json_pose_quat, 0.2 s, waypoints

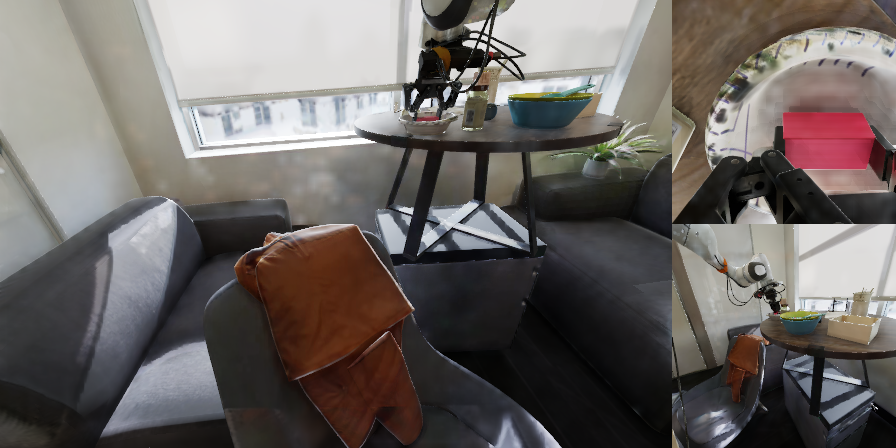R 723 -73 28, 22 -13 -97, 50 87 -1, 59. Camera 180 513 144, 77 -42 -47, -50 -86 -6
{"arm": {"position": [0.723, -0.073, 0.028], "rotation": [0.124, 0.255, 0.958, -0.037], "gripper": 0.059}}

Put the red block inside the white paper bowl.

{"arm": {"position": [0.720, -0.073, 0.022], "rotation": [0.125, 0.252, 0.959, -0.034], "gripper": 0.019}}
